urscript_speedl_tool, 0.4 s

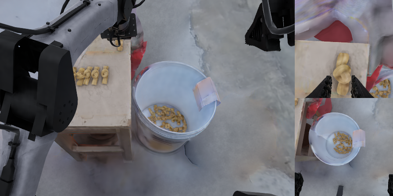R 233 242 256, -9 87 48, 99 1 17, 94. L -59 498 496, -8 86 51, 99 0 14, 24. Camera 553, 6 88 47, 100 -7 0

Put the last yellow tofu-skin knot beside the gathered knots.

speedl(in_tool([0.000, 0.000, 0.000, 0.00, 0.00, 0.00]), a=5) # right
rq_move(0) # right
speedl(in_tool([-0.002, 0.000, 0.004, 0.00, 0.00, 0.01]), a=5) # left
rq_move(187) # left
